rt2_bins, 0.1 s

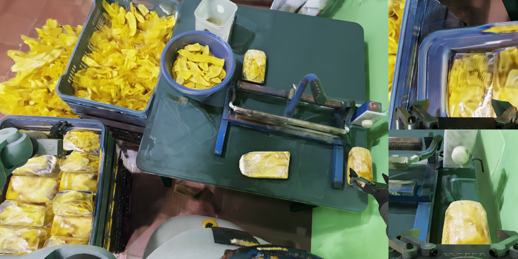R 381 -471 85, 71 -1 -70, -2 -100 0, 103. L 346 543 46, 39 -5 -92, -92 -10 -39, 84. Camera 110 63 1027, 33 5 -94, 16 -99 0

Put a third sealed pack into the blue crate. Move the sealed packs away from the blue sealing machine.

0 129 126 127 128 128 127 0 127 125 131 136 118 130 0
